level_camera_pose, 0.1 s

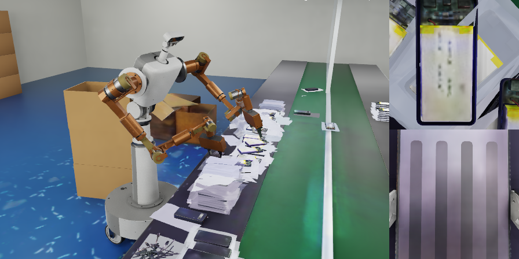R 131 870 1931, 23 91 34, 84 -1 -54, 64. L 379 732 1948, 34 93 9, 28 -1 -96, 84. Base. Camera 896, 0 34 94, 100 0 0
R533717733523591534584499446064 L595683737534593509528499404084 B500500500

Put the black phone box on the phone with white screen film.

R533716733523591535584499446047 L595683737534594509528499404084
